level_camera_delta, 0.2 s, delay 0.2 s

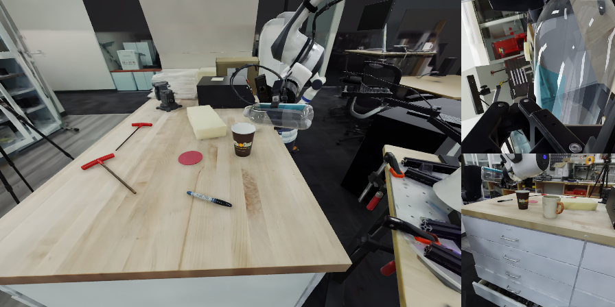R 127 184 453, -39 20 -90, 30 95 8, 66. Camera 364, -1 56 83, 100 1 0

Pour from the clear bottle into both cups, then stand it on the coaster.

R503523497520500521460
